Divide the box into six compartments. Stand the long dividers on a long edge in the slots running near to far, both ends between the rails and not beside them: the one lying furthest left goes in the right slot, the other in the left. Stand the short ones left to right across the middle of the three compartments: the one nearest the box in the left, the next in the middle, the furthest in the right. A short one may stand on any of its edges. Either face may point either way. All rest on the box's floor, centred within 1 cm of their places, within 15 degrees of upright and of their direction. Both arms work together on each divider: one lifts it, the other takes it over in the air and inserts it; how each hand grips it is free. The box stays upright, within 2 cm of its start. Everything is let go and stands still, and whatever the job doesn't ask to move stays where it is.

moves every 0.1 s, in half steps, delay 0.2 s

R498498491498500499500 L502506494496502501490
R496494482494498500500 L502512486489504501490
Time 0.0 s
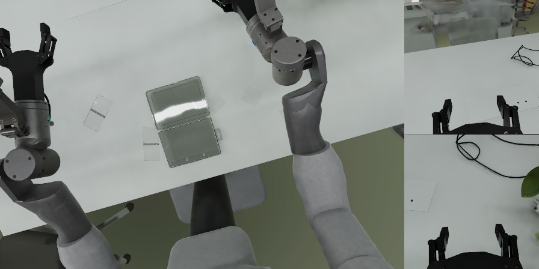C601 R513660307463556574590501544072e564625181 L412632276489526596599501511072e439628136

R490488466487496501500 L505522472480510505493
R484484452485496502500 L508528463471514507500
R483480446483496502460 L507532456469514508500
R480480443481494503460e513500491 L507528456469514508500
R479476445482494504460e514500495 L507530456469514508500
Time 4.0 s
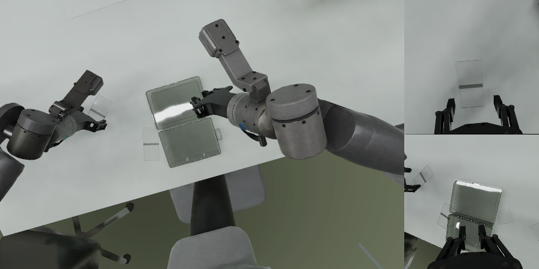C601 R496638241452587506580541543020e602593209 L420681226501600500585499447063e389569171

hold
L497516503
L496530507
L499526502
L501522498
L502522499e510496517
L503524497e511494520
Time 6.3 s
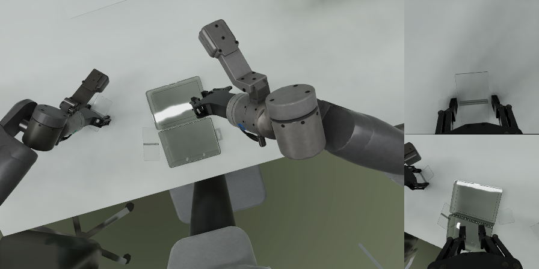C601 R495639241451587506581542542020e602594209 L420691227501600500585499447051e393570177

R472516474494502507500e497500505 L498502499500500500494
R475514479497502505500 L498502499499500502494
R473514478496504507500 L499496498499500502504
R468516471494502509500 L499490498
R469518469494502507500 L499466498500492494500e487472493
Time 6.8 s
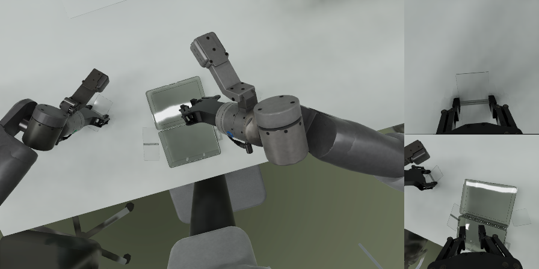C601 R488642236446584505579548538020e600595209 L420691227501600500585499447047e393570177

R470516473494504507500 L504444501499488487500e480460482
R472514474494502507500 L512430501498484483500
R475514477495502505500 L530428496497480479500
R480512482497502505500 L530440498499484481500
R482512483497502505500 L536446495500486484500
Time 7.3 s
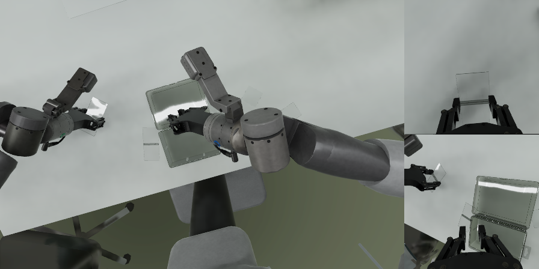C601 R481645231441581503577554534020e598600206 L421681226509600498589491456047e389564173

R484512483497502503500 L551446489499484481500
R480512482497502505500 L557444488499484481500
R487508486 L535464495501490490500e494478490
R486510484495502503500 L542478490499488487500e496484493
R478512482495502505500 L558482482499482481500
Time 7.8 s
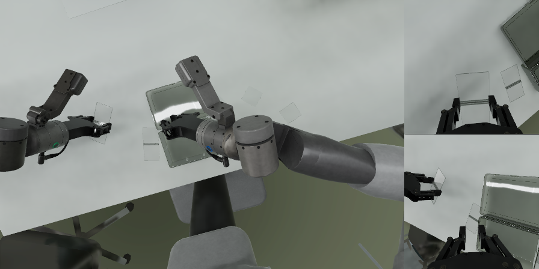C601 R477647227438578503575558531020e596603205 L431669223524597499592477470047e385561166

R480510482 L552486483498486483500
R482512483497502503500 L554492483499484481500
R476514481497504505500 L567494482498480477500
R482512481495502505500 L550496482496486482500
R481512478495502505500 L530496489498484483500
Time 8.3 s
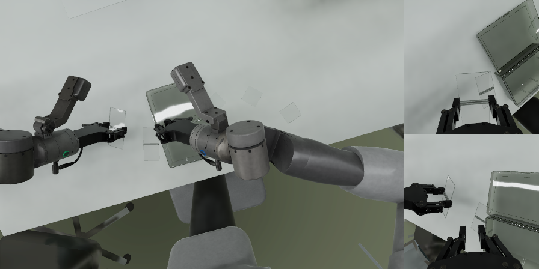C601 R472649224435576502573562528020e594606203 L443666220538592503591463484047e383560163

R475514479497502505500 L524494496498478477500
R470516471494502507500 L516496496495474472500
R474514474494504507500 L506496502497474472500
R482510483497502503500 L499498502498484483500
R486510484497500503500 L502498501499488487500
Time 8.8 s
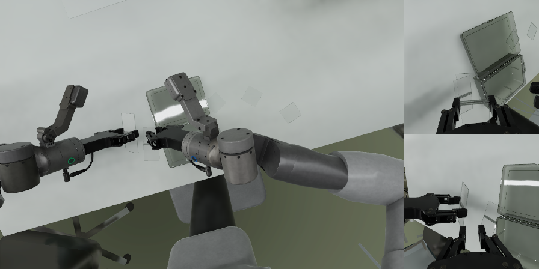C601 R467652220431573501571567524020e591609200 L450666217554583509584445501047e382563158

R485510488497502503500 L505494503500486485500
R485510486495502503500 L503494503498486485500
R485508486 L503494503499488487500
R492506492499502502500 L503496503500494492500e498512485
R492504490499502504500 L504496501498492491500
